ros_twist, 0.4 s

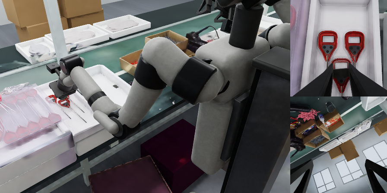R 277 -254 434, 77 3 -63, 30 86 41, 89. L 585 264 132, 58 4 -82, 6 -100 0, 27. Camera -298 552 726, 63 -53 -57, -65 -76 0

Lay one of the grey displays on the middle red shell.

right_twist: {linear: {x: 0.000, y: 0.000, z: 0.000}, angular: {x: 0.00, y: 0.00, z: 0.00}}
right_gripper: {position: 0.089}
left_twist: {linear: {x: 0.020, y: -0.004, z: -0.024}, angular: {x: -0.02, y: 0.02, z: 0.00}}
left_gripper: {position: 0.022}
